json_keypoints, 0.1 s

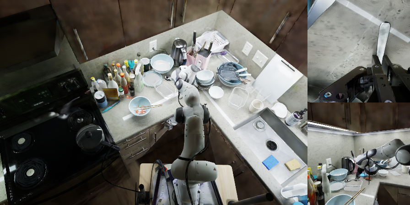R 858 22 16, 30 30 -91, -85 52 -10, 11. Camera -256 219 1456, 53 0 -85, 1 -100 0
{"arm": {"points": [822.9, -14.8, 124.6, 871.5, 13.4, 17.4, 845.3, 29.7, 14.3]}}

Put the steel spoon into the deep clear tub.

{"arm": {"points": [819.2, -15.0, 150.8, 863.2, 15.7, 43.0, 846.4, 26.4, 41.0]}}
